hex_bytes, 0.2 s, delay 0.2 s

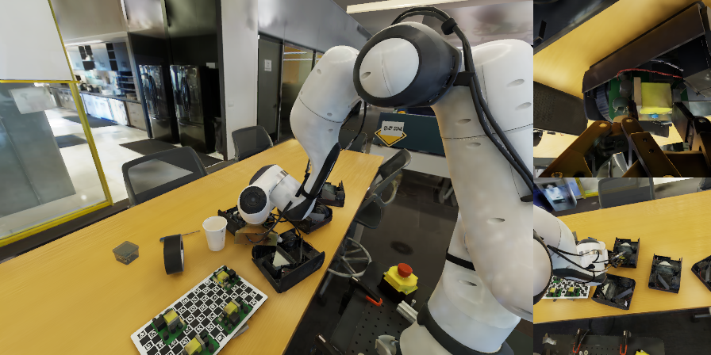R -22 517 706, 1 70 71, -100 -2 3, 35. Camera 603, 2 42 91, 100 -4 0

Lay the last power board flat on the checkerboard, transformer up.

7BD86C69E8398C884AFEA
